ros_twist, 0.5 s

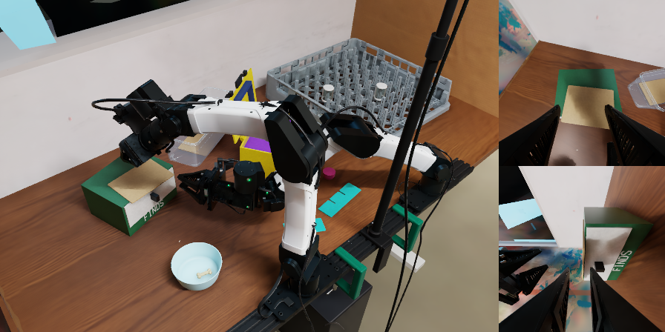R 382 317 119, 85 52 1, 1 1 -100, 25. L 440 404 231, 69 22 -69, 30 -96 -1, 60. Camera -356 698 881, 58 -48 -66, -63 -77 0

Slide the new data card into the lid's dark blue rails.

right_twist: {linear: {x: -0.001, y: 0.000, z: -0.002}, angular: {x: 0.00, y: -0.01, z: 0.00}}
right_gripper: {position: 0.026}
left_twist: {linear: {x: 0.000, y: 0.000, z: 0.000}, angular: {x: 0.00, y: 0.00, z: 0.00}}
left_gripper: {position: 0.060}
